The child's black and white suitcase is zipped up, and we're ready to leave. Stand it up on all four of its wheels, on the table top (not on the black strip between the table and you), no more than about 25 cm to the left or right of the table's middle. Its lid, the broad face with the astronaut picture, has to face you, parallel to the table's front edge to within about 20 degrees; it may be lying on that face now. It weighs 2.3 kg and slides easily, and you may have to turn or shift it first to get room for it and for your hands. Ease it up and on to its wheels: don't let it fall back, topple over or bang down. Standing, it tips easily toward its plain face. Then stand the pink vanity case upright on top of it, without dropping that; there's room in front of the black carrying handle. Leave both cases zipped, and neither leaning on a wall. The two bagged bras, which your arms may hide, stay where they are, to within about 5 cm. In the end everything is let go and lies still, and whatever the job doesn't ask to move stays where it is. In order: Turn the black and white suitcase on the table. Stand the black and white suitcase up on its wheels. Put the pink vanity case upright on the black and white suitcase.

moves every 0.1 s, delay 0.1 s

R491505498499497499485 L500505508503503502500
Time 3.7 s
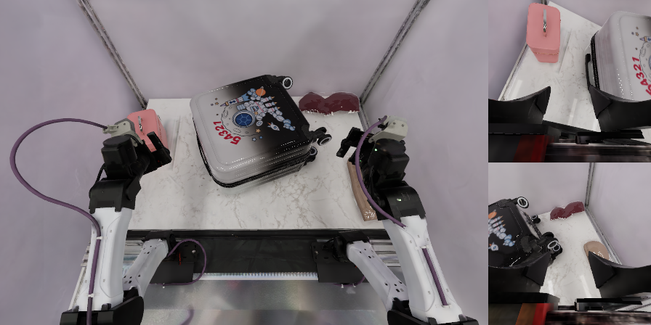C560 R581641354524529593596510472085 L418649350485551585593477530085

R483509495498493499485 L501509516505505503500
R471517493496488498464 L501514525509509506500
R466524491495486497474 L501510533514512508500
R470524492495488497481 L501503533516511508500
R471523493496488496478 L502498534518513509494
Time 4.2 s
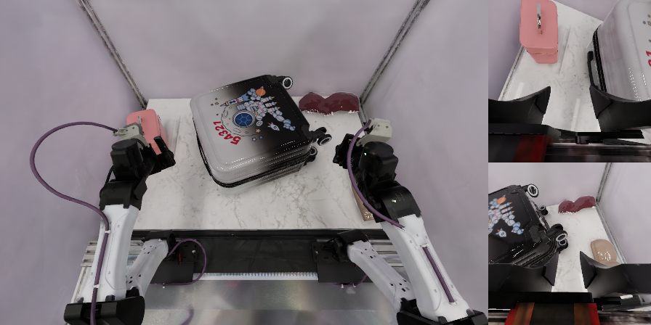C560 R571646353511533594599508486047 L418658354488550586595481525085

R471522495496488496479 L502494534519514511494
R472522496497488496485 L502494531519513511495
R469523499497487496485 L502496528518513512500
R468522502498487497486 L503493525519513513500
R466520505499487497489 L502492523519513513500
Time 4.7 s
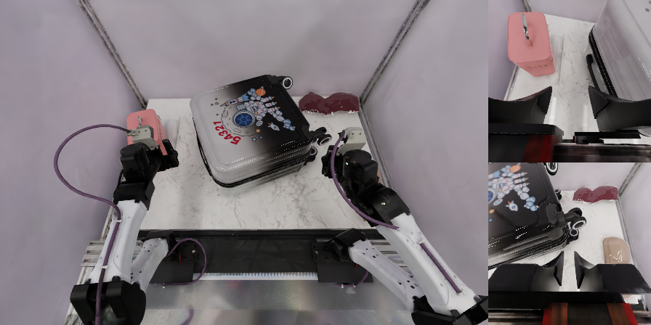C560 R559655350495539592600504504018 L419666362495540591599489510079

R464522509498486498493 L502492521519513514495
R462523511499485498494 L502492519519514515495
R464519512500485499500 L502490517518513514500
R466516512501486500496 L503491515519514517500
R468513512501486501500 L504491514520515519500
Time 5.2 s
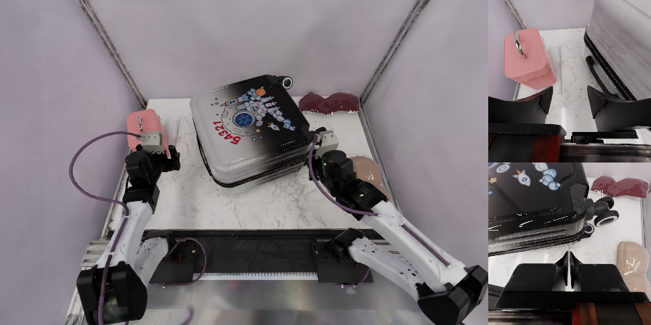C560 R547666352482547586598499521002 L419671367503529596600502496075

R476505509503490502500 L506492512520516521495
R483499506504493502500 L506492510520517523495
R490495503504496502500 L507488508521517524494
R494494503504497502500 L508486507521517525500
R495496502503498502500 L509486505520517525500
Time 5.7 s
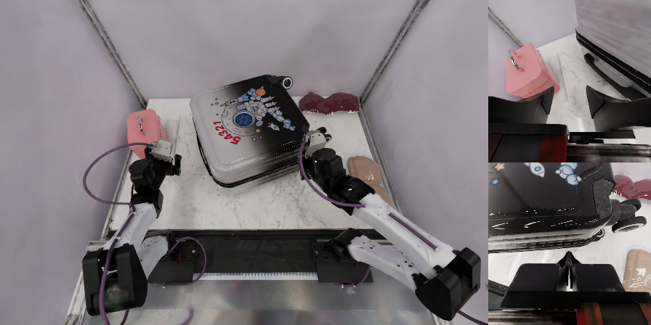C560 R541670354475548584596499529000 L421677369516518597594527479068

R496496502503498501500 L510486505520517526500
R497497501 L510487504519517526500
R498498500 L511489504518517526500
L512489504516518526494
L512489505516518526494
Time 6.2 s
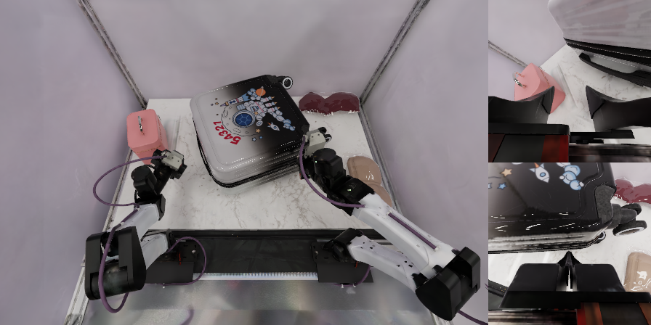C560 R540669355473546585595499530000 L424678370529512595580551469067

L513493505514519526493
L513497506513519525500
L513501507513519525500
L513500509514520524500
L513500511515520524500
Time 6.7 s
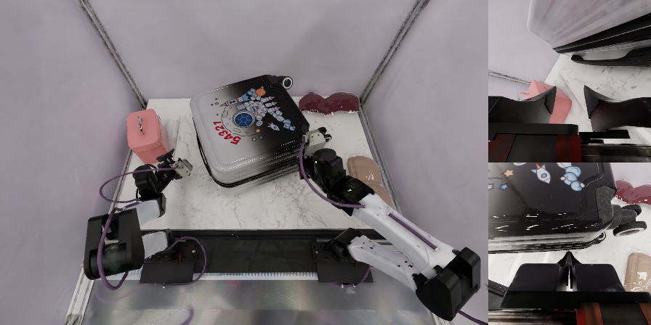C560 R540669355473546585595499531000 L428682371544515588556572460060

L513497513516521523500
L513495517518522523494
L512495519519522522494
L512498520520523521494
L513501520520523520500
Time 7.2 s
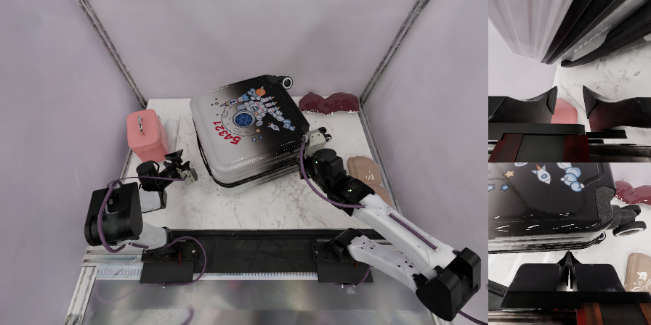C560 R540668355473546585595499531000 L433690375560521577524587457054

L513501521522523518500
L512500520522522516500
L510496516519518512500
L508494514518516510500
L507493512516514508500
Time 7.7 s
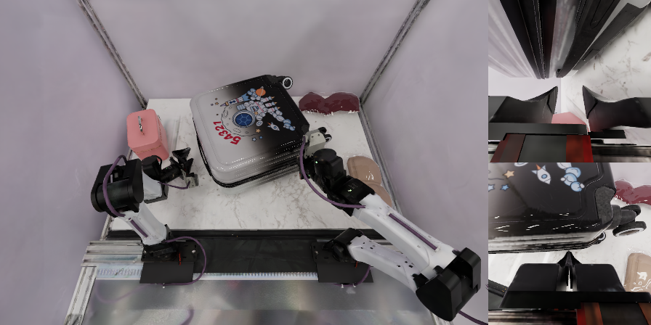C560 R540668355473546585595499531000 L436695380571522567502594467053

L506496512514513507500
L505497510512511505500
L505496508510509504500
L504497507509509503495
L504497508509509503495
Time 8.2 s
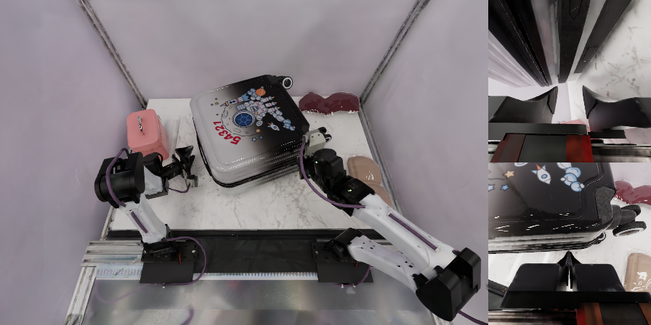C560 R540668355473546585595499531000 L438697383576521561491597479052

L504498509510509503500
L503498507507507502500
L503497504505506500500
L502493503505505500500
L502492503504504499500
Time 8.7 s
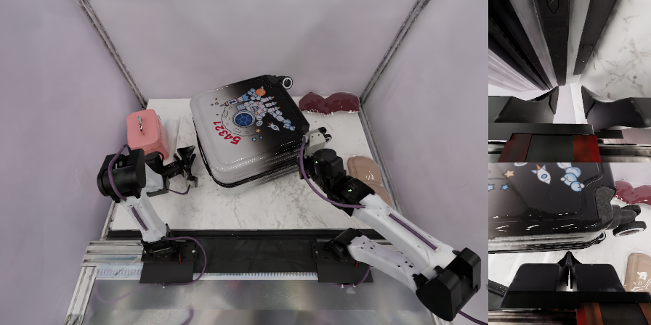C560 R540669355473546585595499531000 L439698385578520559487598484048

L501493503503504499500
L501494503503503499500
L500495503502503499500
hold
hold
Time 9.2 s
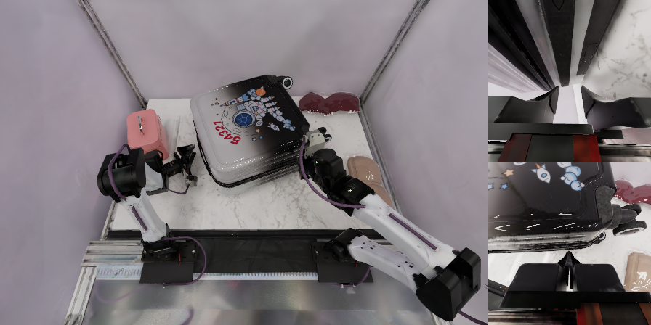C560 R540669355473546585595499531000 L439696386580517557487598489048

hold
L501502499
L500502499
hold
hold
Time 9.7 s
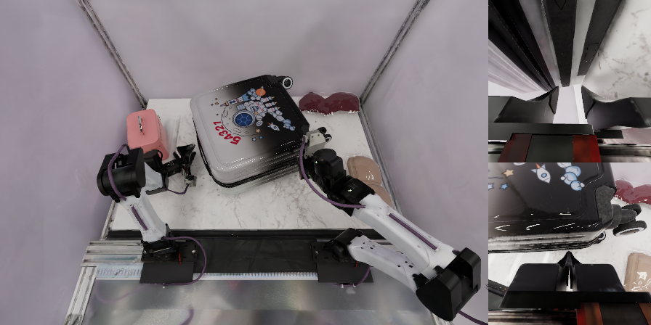C560 R540669355473546585595499531000 L439696386581517556487598488048

hold
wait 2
R498500506 L505499502
R496500511 L511499505
R494500515 L515499506
R493496518 L516499508
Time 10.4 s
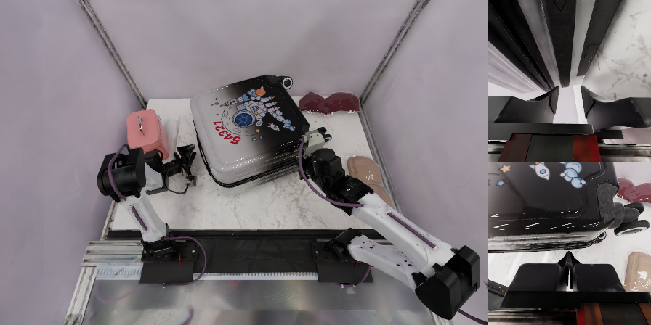C560 R539671355474548584595499531000 L440696386581518556487598488048

R492489518503500503500 L513500508
R493482517505500504500 L506499508
R495480515506500504500 L505498508500497500500
R496481512505500504500 L505498508501497500500
R497483511505500504500 L508498509
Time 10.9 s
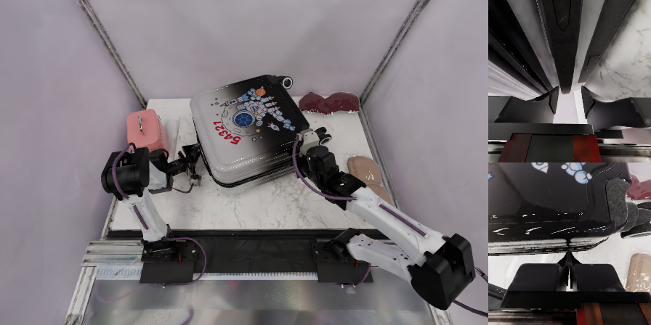C560 R538673357474550583595498531000 L445696386581518555486598488048

R497484510504500504500 L509498509
R497485510504500503500 L506498508
R497486509504500503500 L503497507501497500460
R497491505503499502500 L501497506501497500460
R499496502 L500498506501498500463
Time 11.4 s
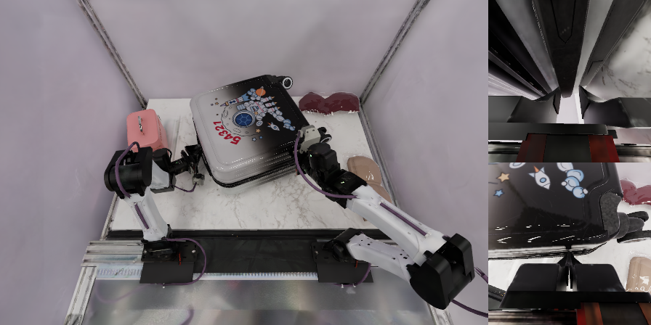C560 R537670359473548584595499531000 L447696388582517555486598489030

R499496502 L500503504497497499478
R499496502 L500503504497497499478
R499496502 L499503504497497499478
R499496502 L500502504497498499490
R499496502 L500502503497498499490
R499497502 L500502503497498499490
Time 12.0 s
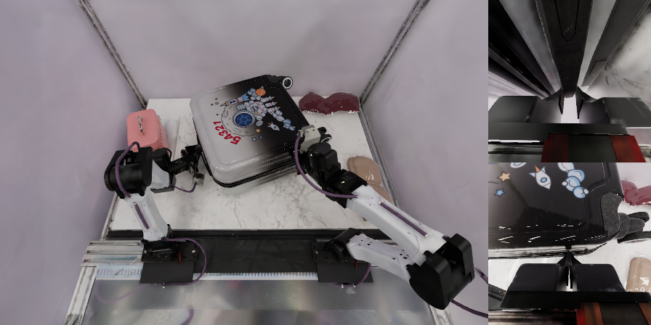C560 R537670359472548584595499532000 L447695388582517555486599491023

R499497502 L500502503497498499490
R499497501 L500502502497498499490
R500498501 L500502502497498498490
L500502502497499498490
L499502501497499498490
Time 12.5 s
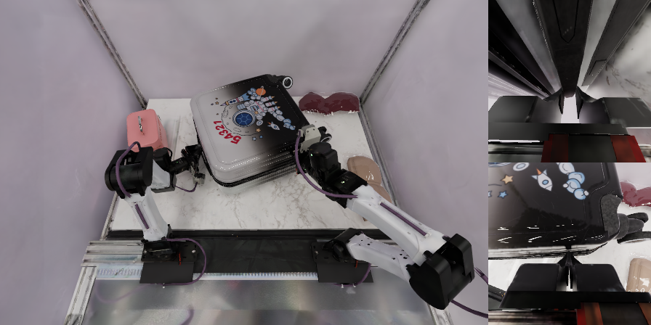C560 R537669360472546584595500532000 L447695388581517556485599491023

L499502501497499498490
L499502500497499498490
L499502500497499499490
R498500504 L499502500497499499490
R496500509 L499502500497499499490
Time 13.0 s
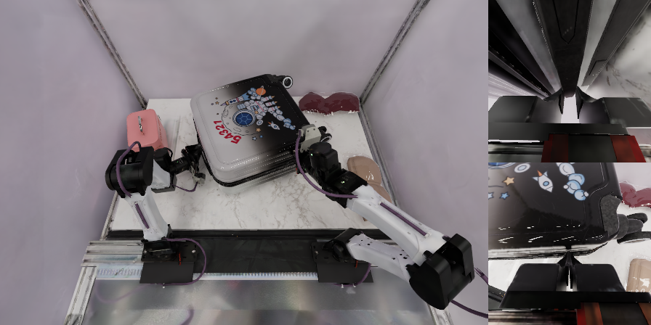C560 R537669360472546584595500531000 L447695389581517556486599491023

R499500512 L500502495497499499490
R502500514500498500500 L501502490497498499490
R506500514501496501500 L503502483497498499490
R508500514501494501500 L504503475497498498490
R511500518502493500500 L506502466497499498490
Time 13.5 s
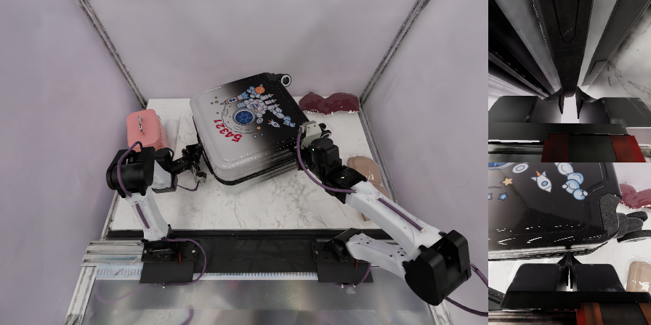C560 R538669363471546584595501533000 L448695389579517559485598491023

R513500521502491500500 L509502459497501498490
R515500528503489499500 L517502450497506499490
R517499533504487500500 L523502443498510499490
R510497528504488500500 L524502449498513498490
R507495531505486500500 L531502447499518498490
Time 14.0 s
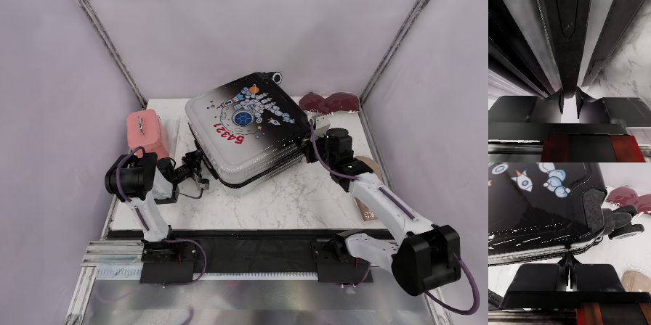C560 R547671372464547581592502539000 L448695380574518565486598488023

R503493534506484501500 L537502445499522499490
R502493534506484501500 L539502443499523499490
R501492540506483502500 L547502439499527499490
R497492540507481502500 L551502439500530499490
R494492536506482502500 L549502441501530499490
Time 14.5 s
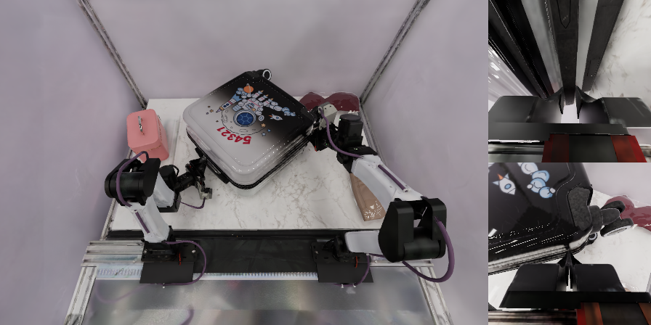C560 R554671385456546578588502548000 L454695371577519561486598487022

R490492538506481503500 L554502440502532499490
R486492524505484502500 L549502443503533499490
R484491531506483503500 L558501438503537499490
R479491523507485502500 L554501440503538499490
R474492513505485504500 L553502441503537500490
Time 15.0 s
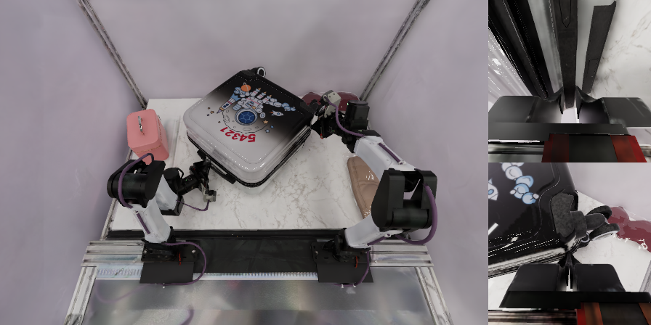C560 R559671398451544575583500555000 L458695369577519561487598485022

R467494500503485505500 L550502442504537500490
R465495494501486505500 L548501443504537499490
R465498489499486506500 L547501443504537499490
R465500488498487506500 L547502443504537499490
R465501488497487506500 L547502443504537499490
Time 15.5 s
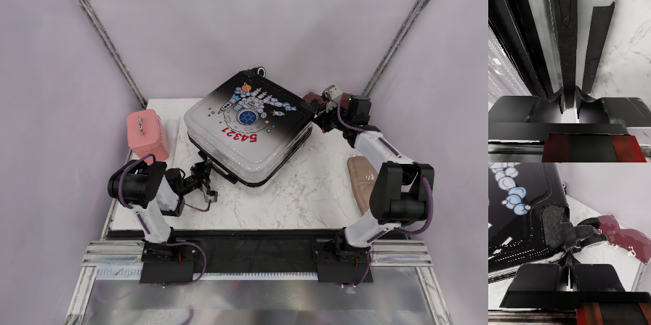C560 R561669403451541577583495556000 L459695368577520560487598484022

R466501488497487506500 L547501443504537499490
R466501487497487506500 L547502443504537499490
R466501487497487506500 L547502443504537499490
R466501487497487506500 L547502443504537499490
R466501488497487506500 L547501443504537499490
R466501487497487506500 L547501443504537499490
R500500500500500500500 L500500500500500500490
hold
L501500498
R498503497 L502499496
R498508495496500500500 L502499495
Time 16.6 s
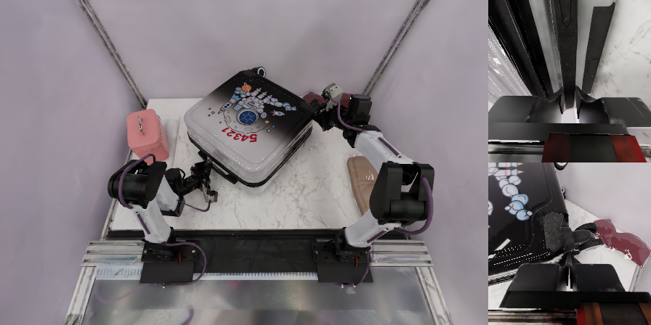C560 R561667405450538578582492556000 L459695368577520560487598484022

R498509494495500500500 L502499494
R498509494495500500500 L501499493
R499509494495500500500 L501499493
R499508494496500500500 L500499492
R499508495496500500500 L500499492
R498505496 L500499492
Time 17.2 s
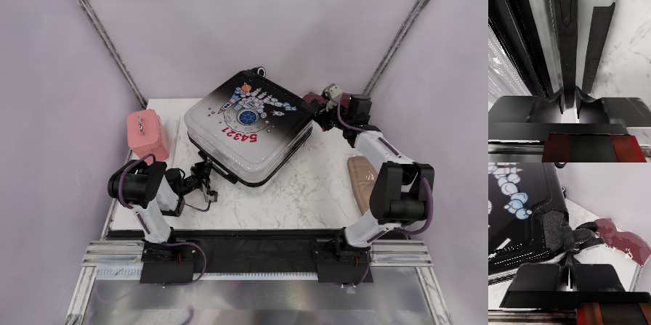C560 R561668404451539578583493556000 L459695368577520560488598484022

R498504497 L500499492
R498502498 L500499492
R498501499 L500499492
R498501499 L500499492
R498501499 L501499492
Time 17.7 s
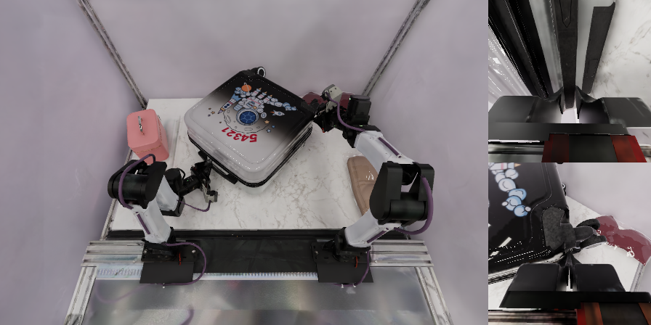C560 R561669403451541577583494556000 L459695368577520561487598484022

L502499493
L503499494501503500490
L503499495501503500490
L503499495501503500490
R503501499 L506500490501506500490
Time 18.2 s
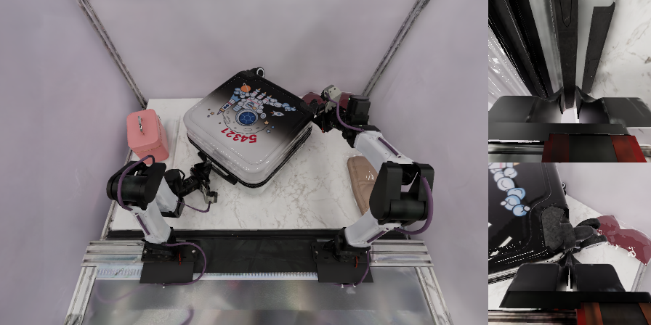C560 R560669403451541577583494556000 L459695367577520561487598483022

R505502497 L510500486501510499490
R506502493500500501500 L513501480501513499490
R508501490 L517502475501517499490
R507498486500500502500 L522502468501521498490
R505494482 L526502463501525498490
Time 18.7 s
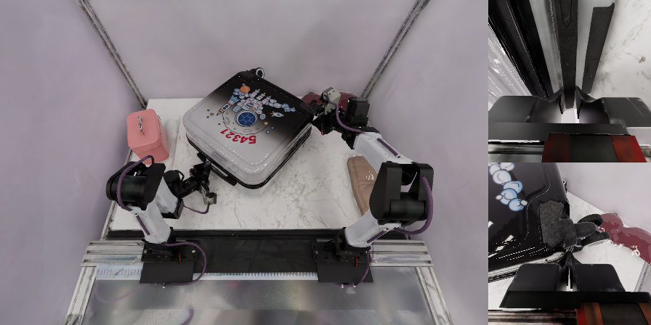C560 R560672401450542575582496557000 L458695366577520560488598484022

R499490478500500502500 L529502457502528498490
R493490475 L532502452502531498490
R487489482499499503500 L537501448503534497490
R481491488499497504500 L542499444503538497490
R479490502500494505500 L548497442504540497490
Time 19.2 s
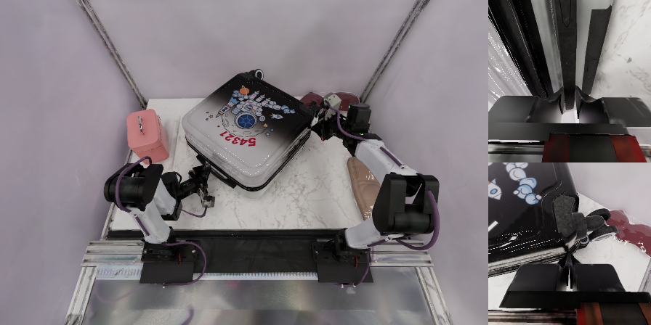C560 R558671394448542574581498558000 L458695363579520558487598484022

R480490503500493505500 L547498444504539497490
R476488510501489507500 L553497441505541496490
R476487509502489507500 L551497444505540496490
R476487508503489507500 L550497445505539496490
R475488515503486507500 L558497440506542496490
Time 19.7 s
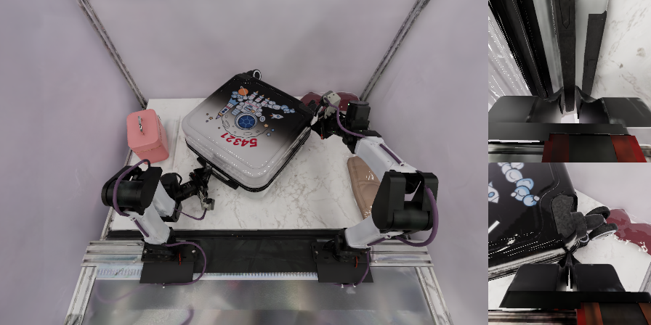C560 R558671396448544573581499558000 L460695360581520554487598483022

R475488513504486507500 L557497441506541496490
R474488511504486507500 L555497442506540496490
R471489513504482508500 L557496440507540497490
R470488507503482508500 L550496445507537497490
R468489518503479509500 L557496445507540497490
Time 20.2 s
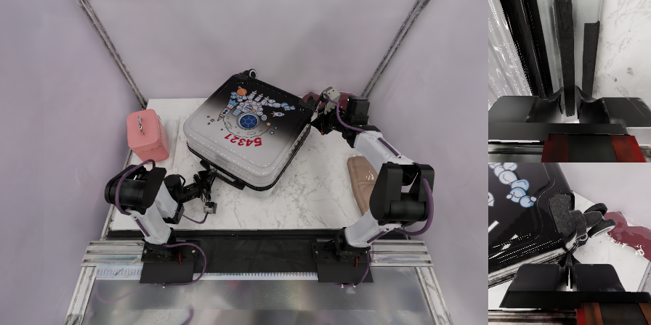C560 R559671402448544573581498558000 L466695356586519547487598484023

R464490521502476510500 L556496449508539498490
R461491527502475510500 L557495455509538498490
R459492529502474510500 L558495459510538498490
R457493526501475510500 L555495467511535498490
R456494523500475510500 L552495473511532498490
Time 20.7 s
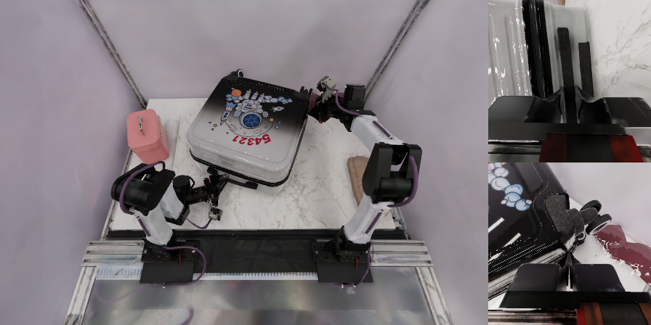C560 R557671416440541568575499566000 L478695349594518530486598484024

R454494522499476510500 L550494479512529499490
R453495520499476509500 L547494482512526499490
R455496508499478509500 L540495483513523499490
R456497504499480508500 L536495487514518499490
R457498500498482507500 L533496490515515500490
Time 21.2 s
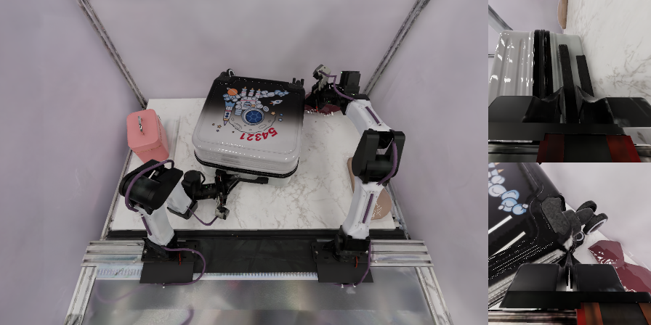C560 R554671430431538562567500574000 L488695349597517518486598484025

R457498502498482507500 L533496492515513500490
R457499500498483507500 L532496493514512501490
R459499497498484506500 L528497494514510501490
R461500494498485506500 L526497494514509501490
R463500494498486505500 L525498495514508501490
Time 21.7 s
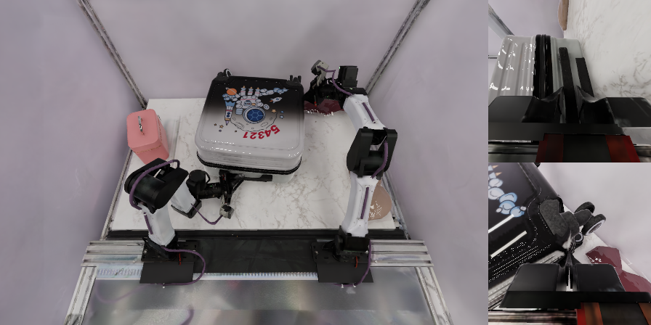C560 R553670436429538559564500577000 L492695349597517518486598484026

R464501494498486505500 L524498496514508501490
R465502495498487505500 L523498497514507502490
R466502495498487505500 L522499498514507502490
R467502492498488505500 L521499498514508502490
R468502490498488505500 L519499497514508502490
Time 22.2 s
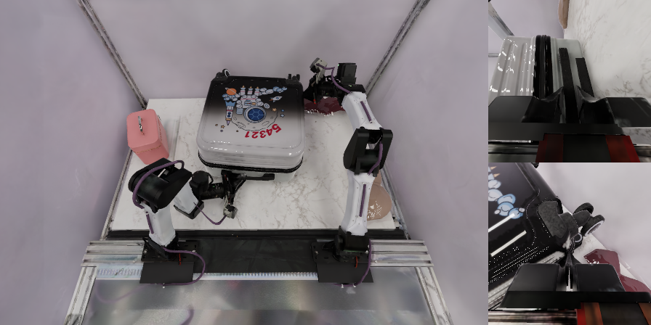C560 R552670439427537558562500578000 L495695350596517521486598484026

R468502488497488505500 L518499497513508502490
R468502488497489505500 L518499497513509502490
R468502488497489505500 L518499497513509502490
R468502488497489505500 L517499497513509502490
R468502488497489505500 L517499497513509502490
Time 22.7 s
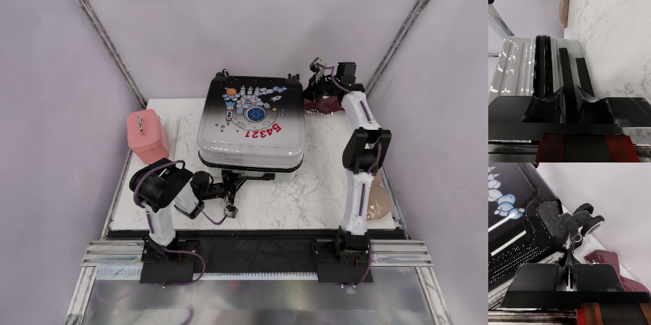C560 R552670440427537557562500579000 L495695350596517521486598484026

R468502488497489505500 L517499497513509502490
R476502480499488504500 L517499497513509502490
R484502472501487504500 L517499497513509502490
R494502462503486503500 L517499497513509502490
R503496452504486503500 L517499497513509502490
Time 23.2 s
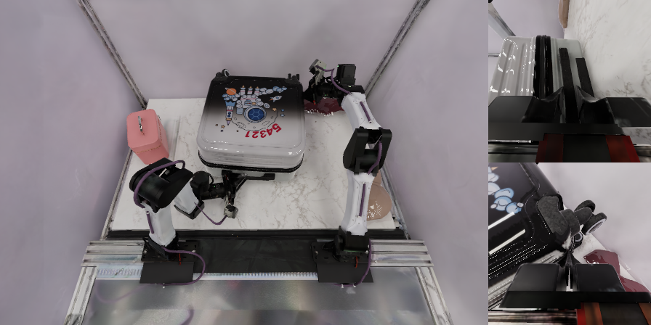C560 R553673438426538556560499580000 L495695350596517521486598484026

R506486455506487503500 L518499497513509502490
R511478456510488502500 L517499497513509502490
R520473460514491500500 L517499497513509502490
R526475460516493499500 L517499497513509502490
R526475460518494497500 L517499497513509502490
